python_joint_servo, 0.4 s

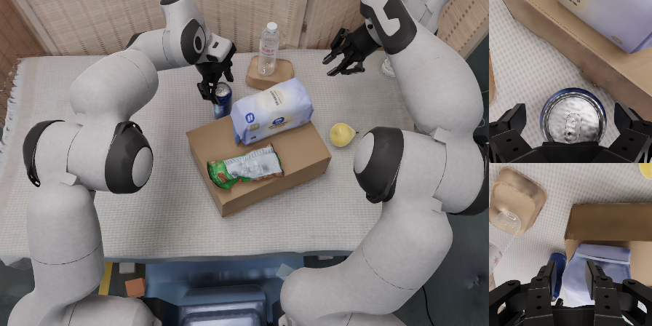R joints -31 30 18 -86 24 104 3, 658 -321 258, -1 55 -84, -94 -28 -18, 30. L joints -6 40 -12 -83 -16 117 64, 653 -14 147, -17 -33 -93, -89 45 1, 85. Camera -17 -47 1121, 40 -2 -92, -2 -100 2
right.servo_j([-0.542, 0.515, 0.319, -1.504, 0.418, 1.812, 0.052])
right.gripper.move(0.030)
left.servo_j([-0.106, 0.696, -0.213, -1.451, -0.275, 2.038, 1.110])
left.gripper.move(0.085)

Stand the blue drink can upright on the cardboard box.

right.servo_j([-0.542, 0.515, 0.319, -1.504, 0.418, 1.812, 0.050])
left.servo_j([-0.107, 0.742, -0.214, -1.433, -0.275, 2.069, 1.127])
